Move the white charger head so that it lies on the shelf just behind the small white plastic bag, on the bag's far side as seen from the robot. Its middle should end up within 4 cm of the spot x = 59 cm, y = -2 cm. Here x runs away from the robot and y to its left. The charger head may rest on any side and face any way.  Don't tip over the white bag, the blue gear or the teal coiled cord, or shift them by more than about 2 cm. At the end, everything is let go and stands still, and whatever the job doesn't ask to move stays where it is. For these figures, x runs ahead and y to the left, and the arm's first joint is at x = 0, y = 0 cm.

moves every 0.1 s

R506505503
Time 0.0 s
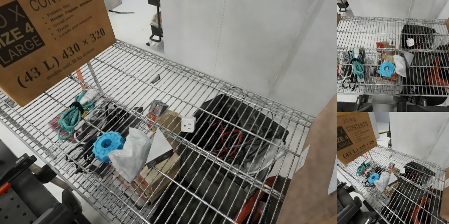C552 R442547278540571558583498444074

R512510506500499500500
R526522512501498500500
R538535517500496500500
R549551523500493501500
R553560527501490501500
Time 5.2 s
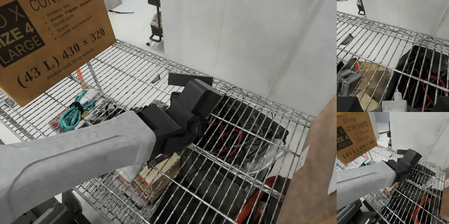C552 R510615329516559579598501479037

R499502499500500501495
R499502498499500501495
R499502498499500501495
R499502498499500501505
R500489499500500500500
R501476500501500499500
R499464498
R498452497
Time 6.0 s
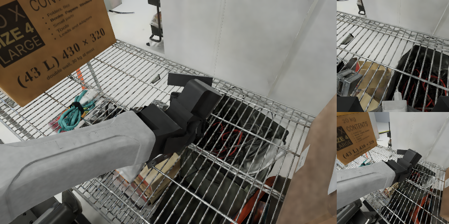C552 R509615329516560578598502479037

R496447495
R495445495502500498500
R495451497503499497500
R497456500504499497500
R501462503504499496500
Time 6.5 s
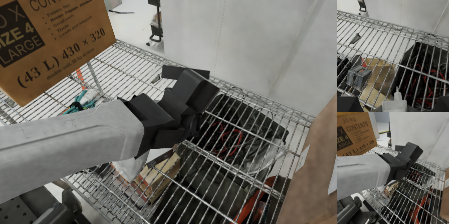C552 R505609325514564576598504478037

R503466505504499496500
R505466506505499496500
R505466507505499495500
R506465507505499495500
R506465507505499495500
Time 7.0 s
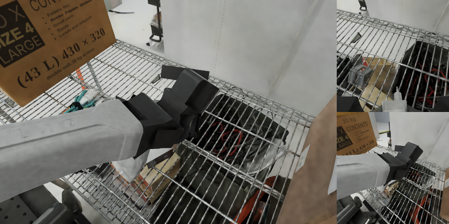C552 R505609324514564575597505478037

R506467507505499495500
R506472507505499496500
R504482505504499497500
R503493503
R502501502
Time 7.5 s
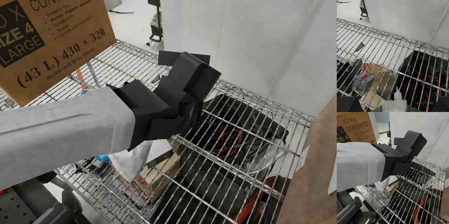C552 R506600326515561578598502479037

R502502502
R502502502
R502502501
R502502501
R501503501
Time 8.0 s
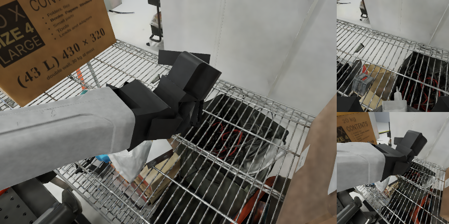C552 R506599326516560579598502479037

R500504500
R500505500
R499506499
R499506499
R499506499
R499506499
R499505499
R499505499
R499505499
R494499500497501501508
R488492502496502501500
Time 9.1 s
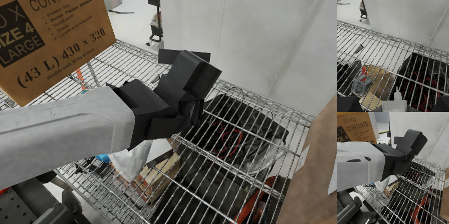C552 R507599327516559579598501479038

R475497503490505503500
R462500505484507505500
R448498507479510507500
R441492507476512507500
R446494507478513506500
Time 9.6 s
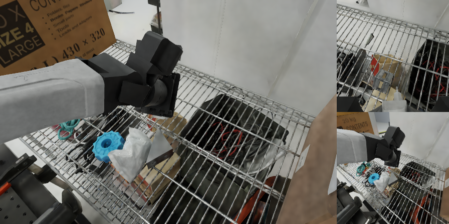C552 R489602333515574565597503474038

R453503503479513505500
R469523493482512505500
R482544483482512505500
R494550475484510505500
R500542475487509504500
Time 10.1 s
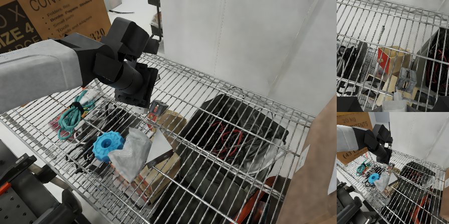C552 R477607337517583552594502467038

R500526480491506502500
R500516483493505501500
R499520481493505501500
R497527477492504502500
R496526477491504502500
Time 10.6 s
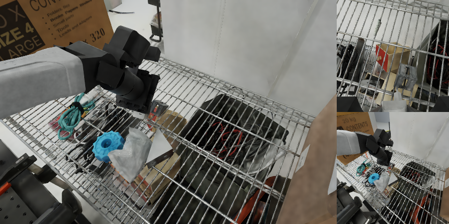C552 R477610336518584551593502464038

R496526477491504503500
R496526477490504503500
R496526477490503503500
R496526476490503503500
R496526476490503503500
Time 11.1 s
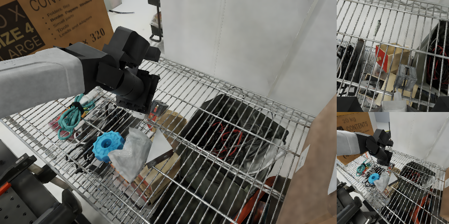C552 R477610336519583552593502464038

R496525477490503503500
R496525477490503503500
R496525477490503503500
R496525477490503503516
R496525477490503503516
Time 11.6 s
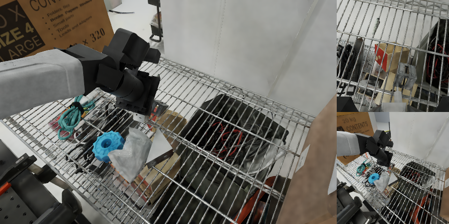C552 R477611336519584551593501463044

R496522479491503503509
R499510489495502502500
R502498498
R503490505
R503489508504499499500
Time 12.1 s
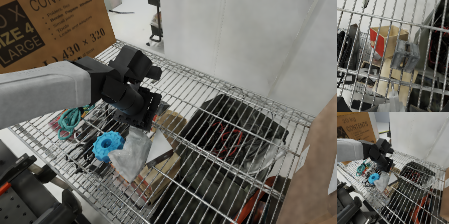C552 R476619328517590541592501461054

R504476510505499498500
R506464512506499497500
R506444511508499496500
R505428509509499495500
R499419501509499495520
R496416495509499495520
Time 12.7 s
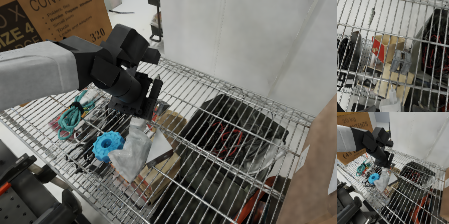C552 R477608330519588544592500461064

R490433488506499497510
R488454483503499500500
R487479482
R487494483498499503500
R491496490
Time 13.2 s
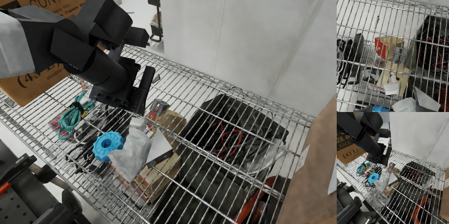C552 R473593324521586546592499460074

R495490497
R497485501503499499500
R497485501503499499500
R498484501504499499500
R498483502504499499500
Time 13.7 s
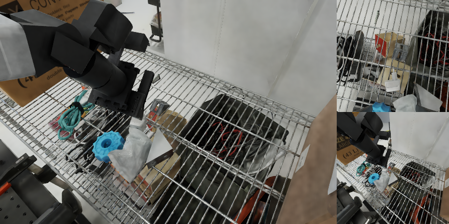C552 R472594322519588544592500460074

R499484504504499499500
R501487505504499499500
R501493504
R501499502
hold
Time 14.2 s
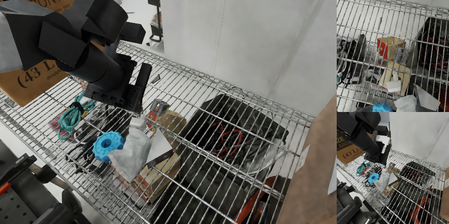C552 R472590323519586548592501461074

hold
hold
hold
hold
hold
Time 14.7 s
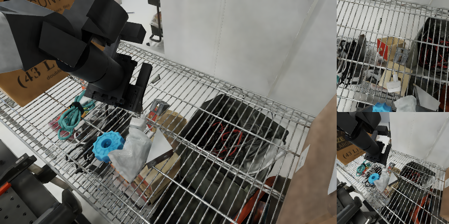C552 R472590323519586548592501461074

hold
hold
hold
hold
hold
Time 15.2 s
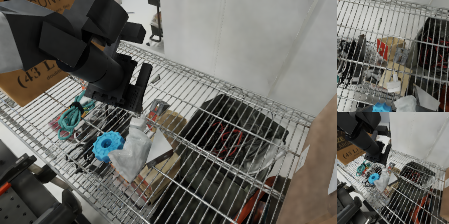C552 R472590323519586548592501461074

hold
hold
hold
hold
hold
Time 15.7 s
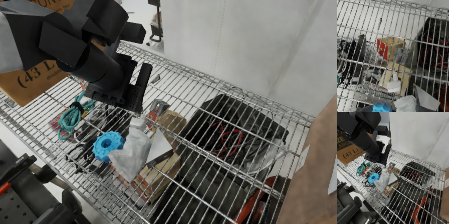C552 R472590323519586548592501461074

done
